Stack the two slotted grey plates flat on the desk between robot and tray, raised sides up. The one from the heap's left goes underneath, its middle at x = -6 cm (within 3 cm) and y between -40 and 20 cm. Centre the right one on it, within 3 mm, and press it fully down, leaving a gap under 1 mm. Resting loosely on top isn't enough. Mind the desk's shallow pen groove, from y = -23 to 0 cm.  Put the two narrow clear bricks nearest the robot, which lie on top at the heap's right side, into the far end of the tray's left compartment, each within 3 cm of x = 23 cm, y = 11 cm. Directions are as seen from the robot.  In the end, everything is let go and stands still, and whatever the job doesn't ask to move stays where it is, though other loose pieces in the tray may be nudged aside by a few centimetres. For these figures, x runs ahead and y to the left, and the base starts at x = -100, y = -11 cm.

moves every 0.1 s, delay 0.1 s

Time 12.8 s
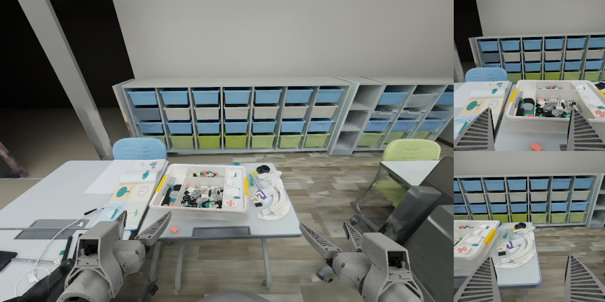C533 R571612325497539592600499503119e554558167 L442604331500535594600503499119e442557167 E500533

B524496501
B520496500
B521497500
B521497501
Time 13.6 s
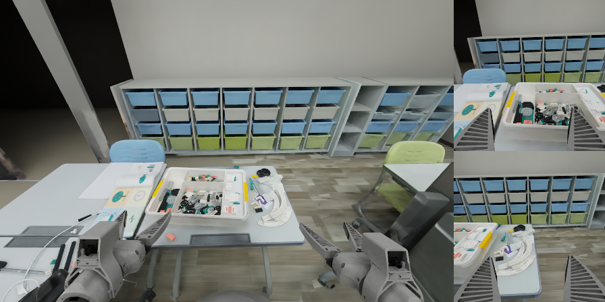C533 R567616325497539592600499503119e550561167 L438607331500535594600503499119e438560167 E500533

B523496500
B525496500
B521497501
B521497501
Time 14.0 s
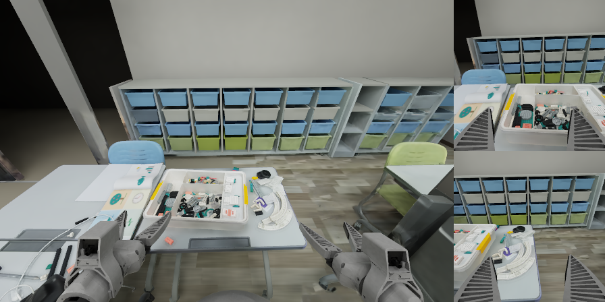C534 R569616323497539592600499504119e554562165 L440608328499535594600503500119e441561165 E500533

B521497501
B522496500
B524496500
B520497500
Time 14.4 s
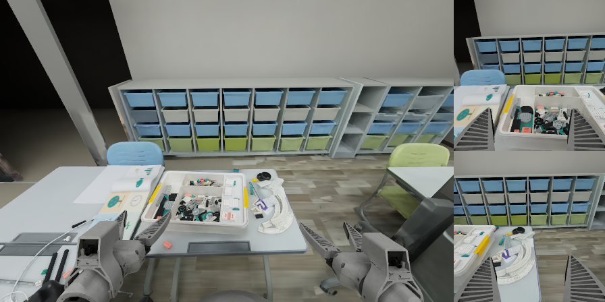C533 R565617324497539592600499503119e549562166 L436608330500535594600503499119e436561167 E500533

B521497500
B521497501
B523496501
B520497500
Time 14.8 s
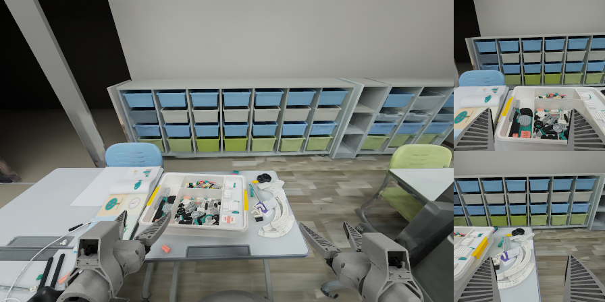C534 R566619322497539592600499504119e549564164 L437610327500535594600503499119e437564164 E500533

B521497500
B521497501
B523496501
B525496500
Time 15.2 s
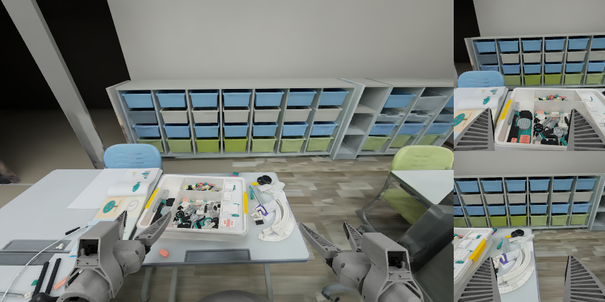C533 R570617323497539592600499503119e553563165 L441609329500535594600503499119e440562166 E500533

B521496500
B521497501
B521497501
B522497501
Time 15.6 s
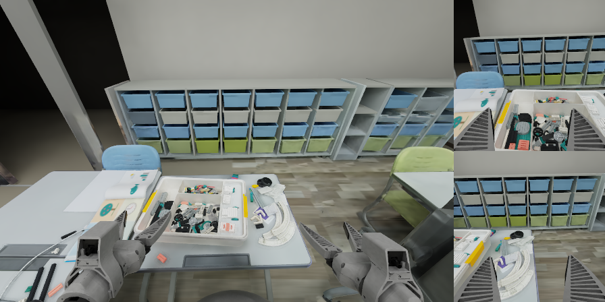C533 R570614323496539592600499505119e555559166 L441606328499535594600503500119e443559165 E500533

B524496500
B520497500
B516497500
B511498500
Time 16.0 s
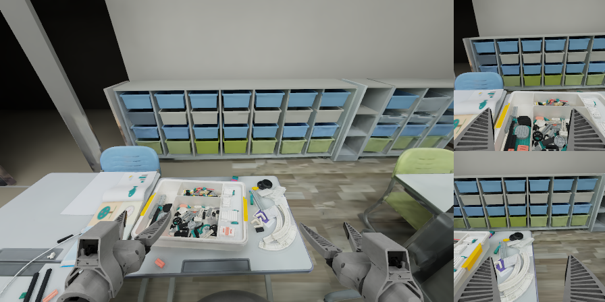C533 R566615323497539592600499503119e549560165 L437607330500535594600503499119e437560166 E500533

B508498500
B507499500
B506499500
B506499500
B505499500
L502509508495505501460 B505499500
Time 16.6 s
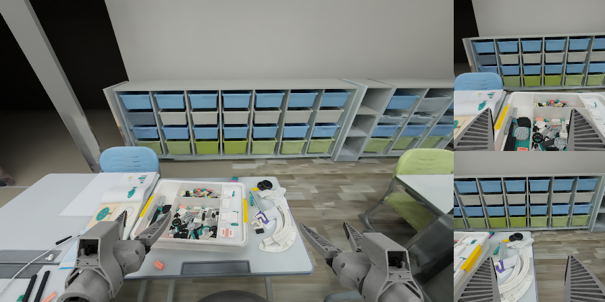C533 R570619322497539592600499503119e552564165 L441610329500535594600503499119e439565166 E500533

L504518515490510501460 B505499500
L508519522489513501460 B505499500
L509519525489514501460 B505499500
L510519528489514502460 B505499500
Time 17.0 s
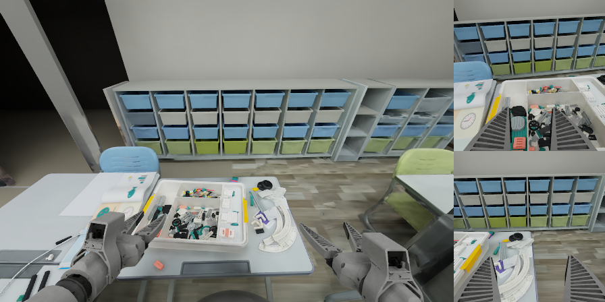C533 R570619322497539592600499503119e552564165 L442619333512549586599503485052e430577176 E500533

L509519528489514502479 B505499500
L507515526489513503494 B505499500
L505511523490512504500 B505499500
L503507518490510508500e442489569 B505499500
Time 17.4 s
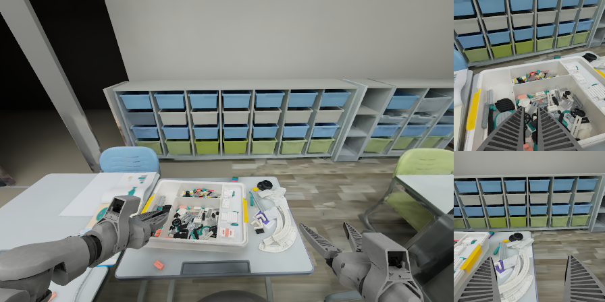C533 R570619322497539592600499503119e552564165 L445629342526564573594501466018e412591202 E500533

L501505514488508511500 B505499500
L496507512486508515500e424431582 B505499500
L494509511484509518500e429411596 B505499500
L491509510481510521500e440399609 B505499500
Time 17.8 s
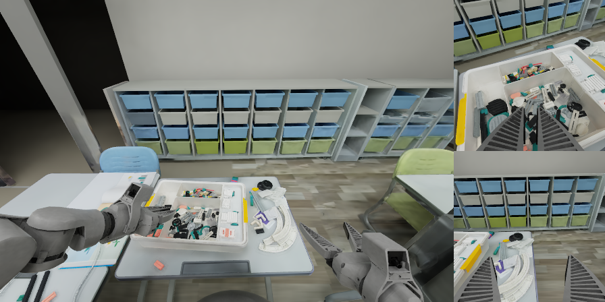C533 R570619322497539592600499503119e552564165 L450632347528573562590502456018e394583224 E500533

L484507513480510523500e455382617 B505499500
L475503516480509525500e474385619 B505499500
L460498523482506527500e494410613 B505499500
L455492529484504526500e509419605 B505499500
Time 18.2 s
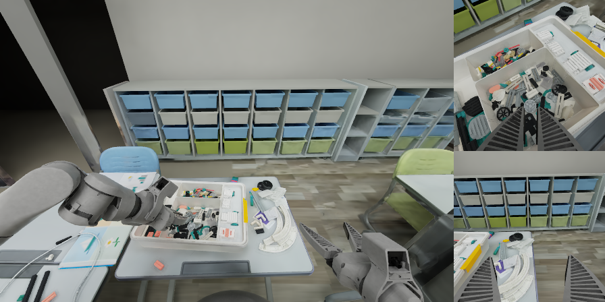C533 R570619322497539592600499503119e552564165 L459639345525588541580504441018e383562254 E500533

L460489530484506525500e520417604 B505499500
L464487530484507525500e531410604 B505499501
L465486532483508527500e545398605 B505499500
L465486532482509528500e563389605 B505499500
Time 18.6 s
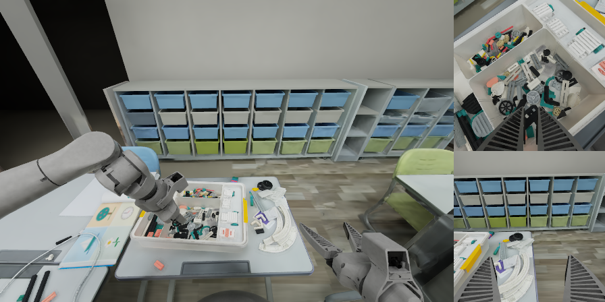C533 R570619322497539592600499503119e552564164 L458644347515596525575506434018e387548278 E500533

L463485534482511530500e582383602 B505499500
L459488537487509526500e572399579 B505499500
L453489544495507523500e558418555 B505499500
L456495549504503513500e528444524 B505499500
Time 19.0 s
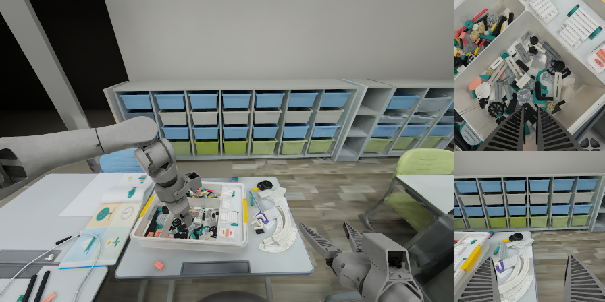C533 R570619322497539592600499503119e552564164 L460649348503600506566502425018e399534299 E500533

L477498545511501502500e501472498 B505499500
L499504526510500494500 B505499500
L503510508506500494500 B505499500
L501512501504499495500 B505499500
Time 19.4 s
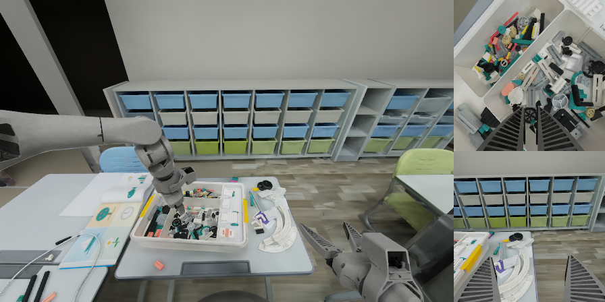C533 R570619322497539592600499503119e552564164 L452651361500599516564512424018e402523302 E500533

L502512501503500495500e492501492 B505499500
L500511501502500496500e494500494 B505499500
L502502507503500497500 B505499500
L502503504503500497500 B505499500
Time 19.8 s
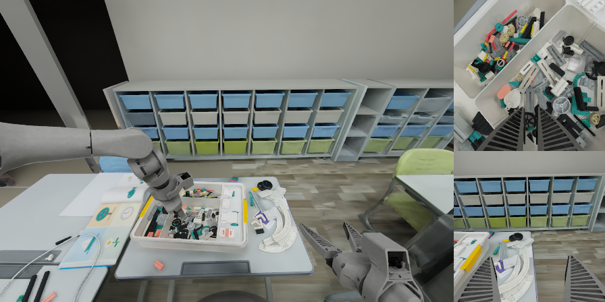C533 R570619322497539592600499503119e552564164 L452655362506598520565512425018e398525299 E500533

L501505501502500497500 B505499500
L500506499 B505499500
L501506500502500498500 B505499500
L501505501 B505499500
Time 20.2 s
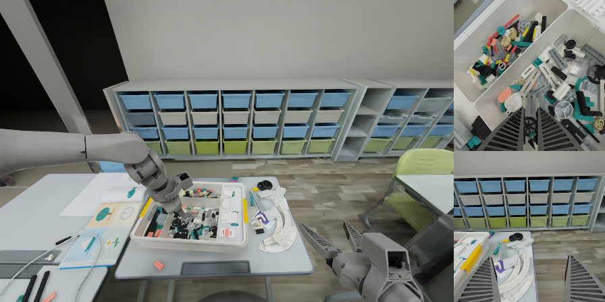C533 R570619322497539592600499503119e552564164 L453657363509597523565512425018e397526297 E500533

L500503499 B505499500
B505499500
B505499500
B505499500
L500504500 B505499500
L500506501 B505499500
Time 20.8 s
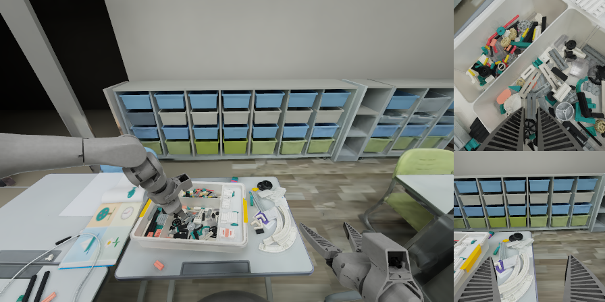C533 R570619322497539592600499503119e552564164 L453658363510597524565512425018e396527297 E500533

L500507501 B505499500
L501507501 B505499500
L501505501 B505499500
L501504501 B505499500
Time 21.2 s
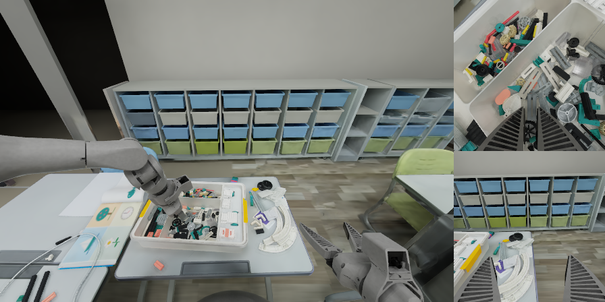C533 R570619322497539592600499503119e552564164 L453660363510597524566512425018e396528297 E500533

L501504501 B505499500
L501504500 B505499500
L501505501 B505499500
L501505502 B505499500
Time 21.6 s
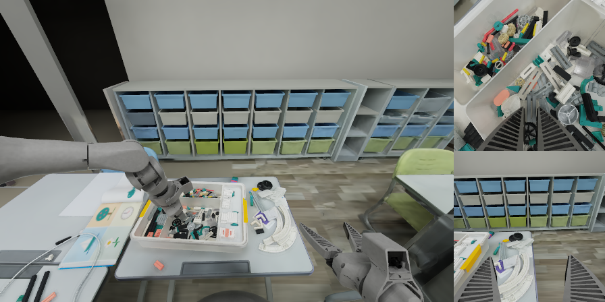C533 R570619322497539592600499503119e552564164 L453662364510597524566512425018e397529298 E500533

L501505501 B505499500
L501503500 B505499500
B505499500
B505499500
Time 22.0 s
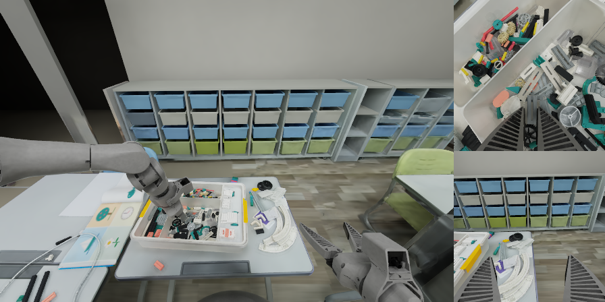C533 R570619322497539592600499503119e552564165 L453663364510597524566512425018e397530298 E500533

B505499500
L501501500500500500495 B505499500
L501501500500500500495 B505499500
L500501500500500500494 B505499500
L500500500500500500494 B505499500
L500500500500500500495 B505499500
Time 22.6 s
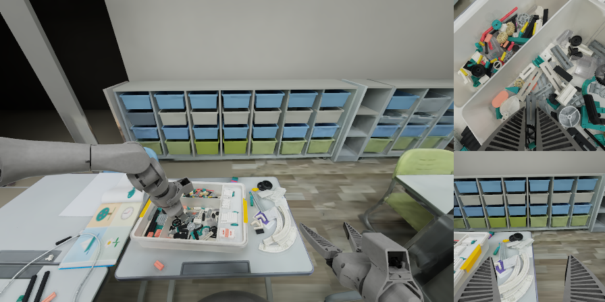C533 R570619322497539592600499503119e552564165 L453663364510597524566512425013e397530299 E500533

L500500500500500500495 B505499500
L500498501500500500506 B505499500
L501495503 B505499500
L500489500 B505499500
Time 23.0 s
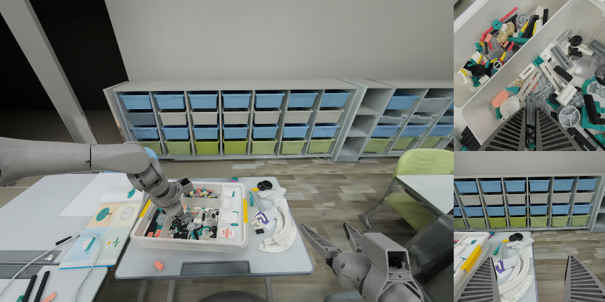C533 R570619322497539592600499503119e552564165 L453663364510597524566512425013e397529298 E500533

L499483497 B505499500
L497471493498499500500 B505499500
L494461491497498501500 B505499500
L486458482496498502500 B505499500
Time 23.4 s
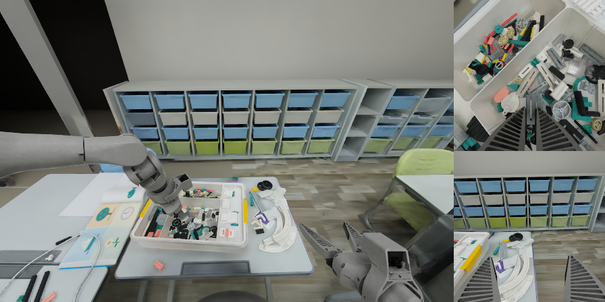C533 R570619322497539592600499503119e552564165 L453656361510597521566510426013e395526296 E500533

L479460471495498503500 B505499500
L476474470496498502500 B505499500
L477487473498498502500 B505499501
L478494471497498502500 B505499500
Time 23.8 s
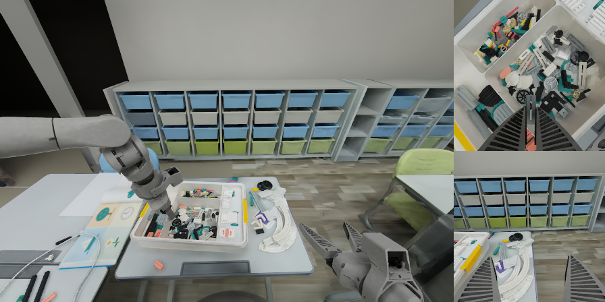C533 R570619322497539592600499503119e552564165 L445644350507599516568507427013e391520288 E500533

L485497480 B505499500
L486498480498499500500 B505499500
L482498473497498501500 B505499500
L477498469496498501500e490497476 B505499500
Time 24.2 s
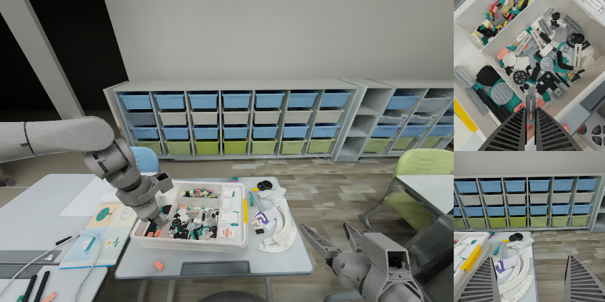C533 R570619322497539592600499503119e552564165 L439643341505599512569505428013e386520280 E500533

L485498481 B505499500
L487493489500499501500 B505499500
L482499477498499502500 B505499500
L477503470497498502500 B505499500
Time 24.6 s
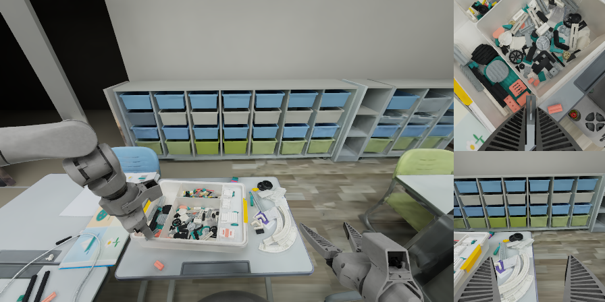C533 R570619322497539592600499503119e552564165 L432644331503600508570503429013e383520273 E500533

L486501481497498501500 B505499500
L491504498500499500500 B505499500
L490521491498499501500 B505499500
L491524491498498501500 B505499500
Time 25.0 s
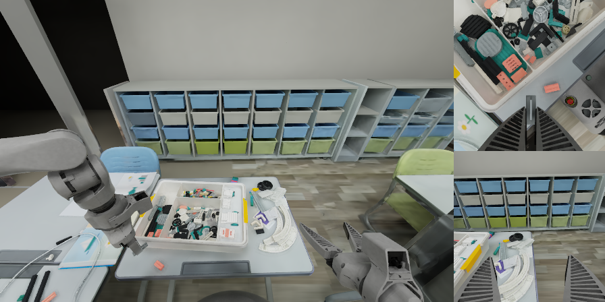C533 R570619322497539592600499503119e552564165 L426649322501600502572501430013e381520269 E500533

L494516494 B505499500
L498517497498499501500e505495515 B505499500
L500520500e508493522 B505499500
L500512512501500501500 B505499500
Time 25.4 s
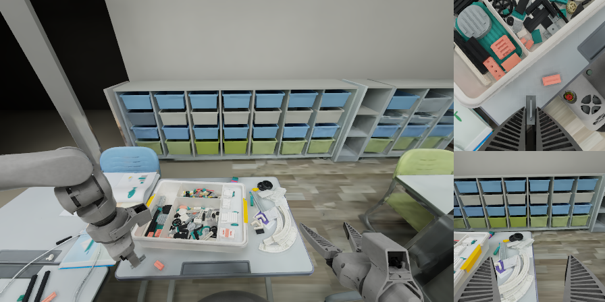C533 R570619322497539592600499503119e552564165 L424658317500600498573498432013e383522272 E500533

L499510510500500501500 B505499500
L500509502 B505499500
L501508499 B505499500
L501508499 B505499500
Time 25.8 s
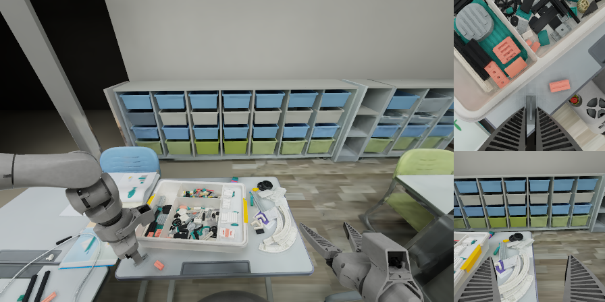C533 R570619322497539592600499503119e552564165 L423662320499600498573500432013e385520278 E500533

L501508499e506492510 B505499500
L500507500e507490511 B505499500
L501499512 B505499500
L500501506 B505499500
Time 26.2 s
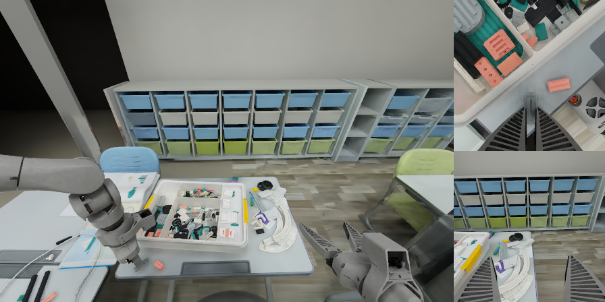C533 R570619322497539592600499503119e552564165 L424666319499600497573499432013e387519282 E500533

L500504501 B505499500
L500505500e505495507 B505499500
L500503500e505494506 B505499500
L501497506 B505499500
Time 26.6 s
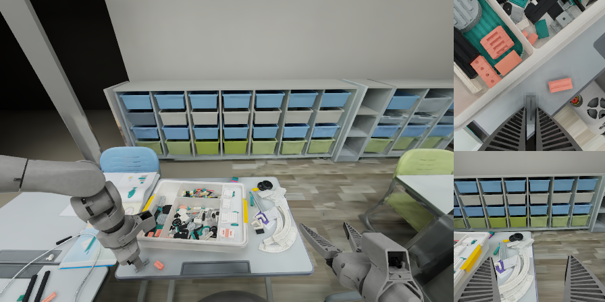C533 R570619322497539592600499503119e552564165 L423668319499600497573499432013e388518284 E500533

L501498504 B505499500
L500499502 B505499500
B505499500
B505499500
B505499500
B505499500
B505499500
L500501500 B505499500
L500503500 B505499500
L500502500500499500514 B505499500
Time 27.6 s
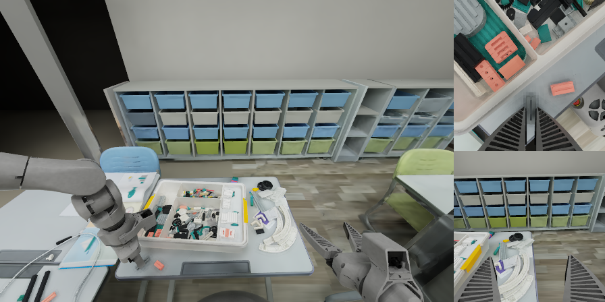C533 R570619322497539592600499503119e552564165 L424668320499600498573499432013e389517284 E500533

L500502499500500500509 B505499500
B505499500
B505499500
B505499500
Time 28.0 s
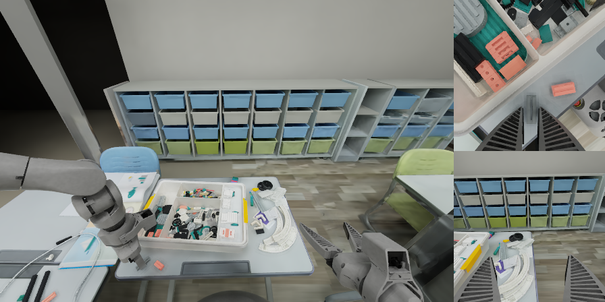C533 R570619322497539592600499503119e552564165 L423668320499600498574499432022e389517284 E500533

B505499500
L501493499 B505499500
L501485499 B505499500
L499471500502500499495 B505499500
L500462499503501499495 B505499500
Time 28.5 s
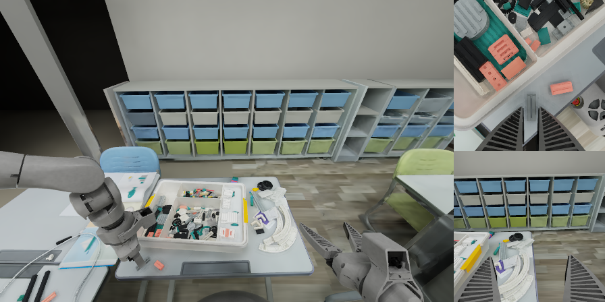C533 R570619322497539592600499503119e552564165 L424664320499600499573499432020e387516281 E500533

L508451508507502499500e486493460 B505499500
L516446512509503498500e487500458 B505499500
L526460521510503498500 B505499500
L531481520508502498500 B505499500
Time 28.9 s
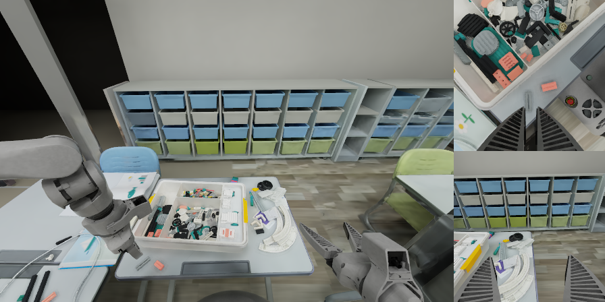C533 R570619322497539592600499503119e552564165 L428647321502600507571504430016e383514268 E500533

L532491517505502499500 B505499500
L520496508502502500500e512479522 B505499500
L519501507502502500500 B505499500
L528500512504502500500 B505499500
